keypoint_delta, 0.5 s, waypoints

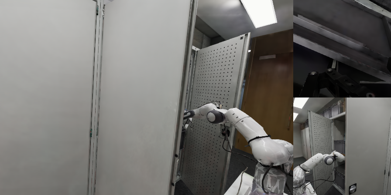R 405 528 1366, -18 93 32, -48 20 -85, 86. Camera 835, 1 9 100, 100 -9 0

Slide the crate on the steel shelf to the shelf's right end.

R522508525503502495497498509
